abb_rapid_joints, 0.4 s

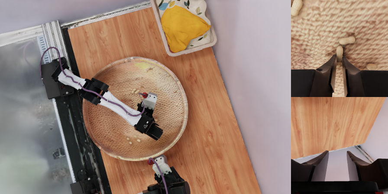R joints -3 92 90 -63 -12 -102, 388 -321 224, 42 19 -89, 88 17 45, 36. L joints -49 141 120 -78 -35 -107, 347 16 28, 32 48 -82, 83 -56 -1, 12. Camera 282 -125 1493, 6 14 -99, 96 -28 2
T_ROB_R: MoveAbsJ [-2.6,91.5,90.2,-63.1,-12.1,-102.4], vmax, fine, tool0;
T_ROB_R: g_MoveTo 36.1;
T_ROB_L: MoveAbsJ [-48.7,141.4,120.3,-78.5,-34.6,-107.4], vmax, fine, tool0;
T_ROB_L: g_MoveTo 11.6;

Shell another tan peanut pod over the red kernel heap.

T_ROB_R: MoveAbsJ [1.9,89.8,88.7,-62.2,-9.6,-99.3], vmax, fine, tool0;
T_ROB_R: g_MoveTo 36.4;
T_ROB_L: MoveAbsJ [-51.9,117.1,92.3,-45.9,-44.5,-79.9], vmax, fine, tool0;
T_ROB_L: g_MoveTo 7.5;
